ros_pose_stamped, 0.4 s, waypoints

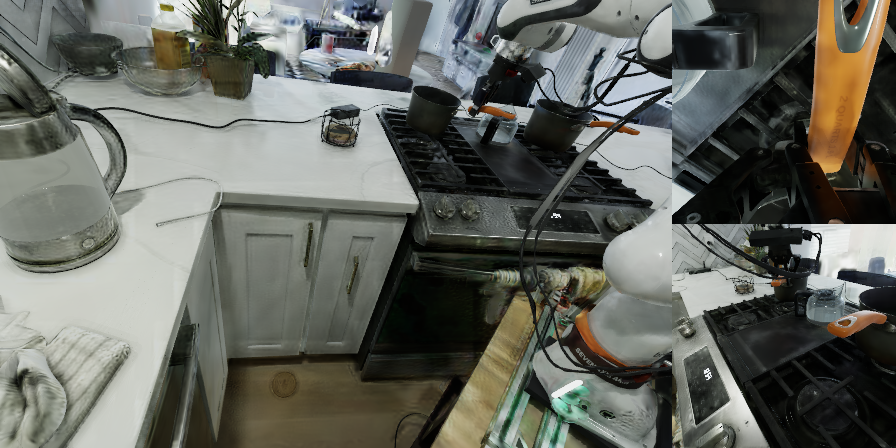R 539 -472 163, 18 -1 -98, -4 100 -1, 27. Camera 207 629 476, 45 -63 -63, -73 -67 15
pose: {position: {x: 0.5388, y: -0.4716, z: 0.1629}, orientation: {x: -0.021, y: 0.996, z: -0.005, w: 0.091}}
gripper: {position: 0.0270}

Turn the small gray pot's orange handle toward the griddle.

pose: {position: {x: 0.5425, y: -0.4657, z: 0.1675}, orientation: {x: -0.024, y: 0.996, z: 0.004, w: 0.089}}
gripper: {position: 0.0000}
